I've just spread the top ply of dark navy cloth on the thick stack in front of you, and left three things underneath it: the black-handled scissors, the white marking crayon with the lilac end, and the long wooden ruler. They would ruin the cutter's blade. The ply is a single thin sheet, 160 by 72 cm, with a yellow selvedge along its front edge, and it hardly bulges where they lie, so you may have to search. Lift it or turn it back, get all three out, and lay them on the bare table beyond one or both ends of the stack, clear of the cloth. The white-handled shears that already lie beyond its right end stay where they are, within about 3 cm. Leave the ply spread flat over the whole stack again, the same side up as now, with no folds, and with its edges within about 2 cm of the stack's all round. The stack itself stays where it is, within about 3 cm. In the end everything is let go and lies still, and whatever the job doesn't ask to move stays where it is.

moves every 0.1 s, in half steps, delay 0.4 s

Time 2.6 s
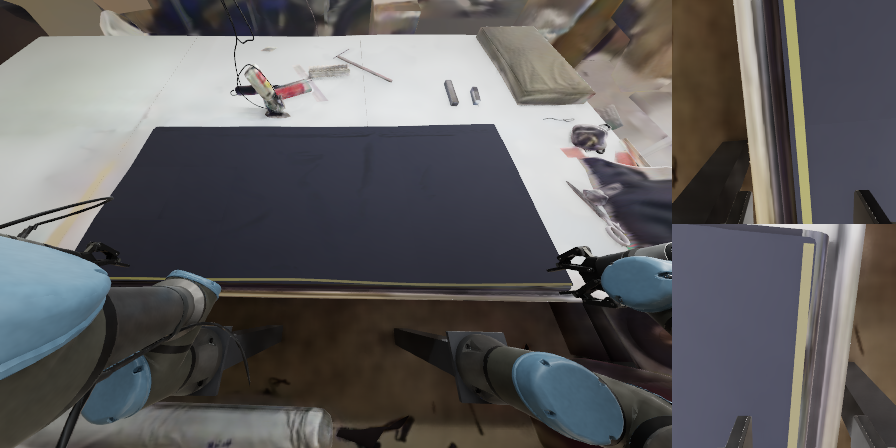C565 R649640268500600500507500400055 L341640271500600500507500600055

R500530500 L502528501
R500526500 L502526501
R500514500 L500516500
R502506501 L500508500
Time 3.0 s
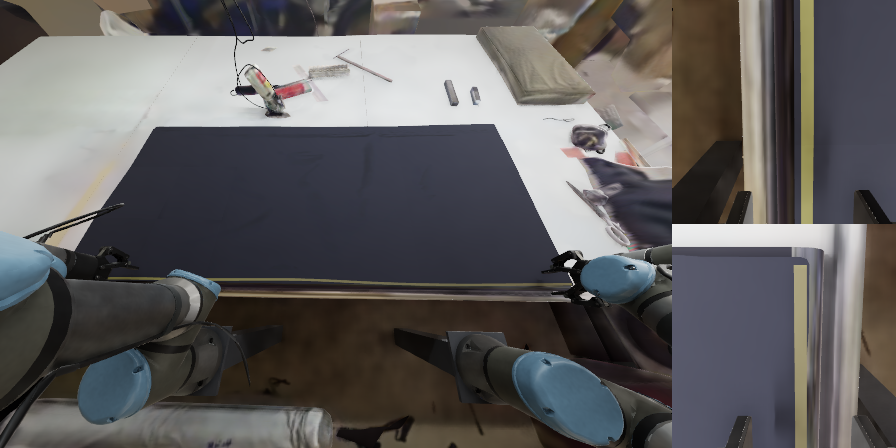C565 R653649268500600500500500400055 L340648271500600500501500600055

hold
hold
hold
hold
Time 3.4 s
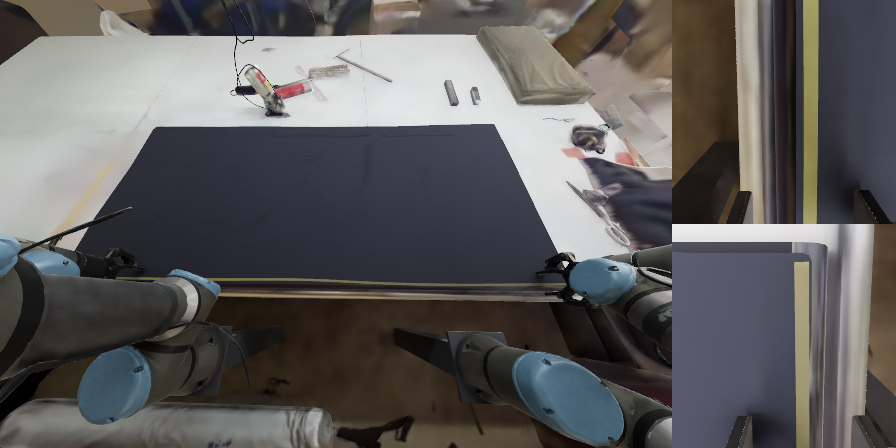C565 R653653268500600500499500400055 L340652271500600500500500600055

R499500502500500500460 L499498502500500500460
R499498502500500500460 L499496502500500500460
R500500500500500500460 L500498500500500500460
R500500500500500500463 L500498500500500500461
R500500500500500500478 L500500500500500500476
R500500500500500500489 L500500500500500500485
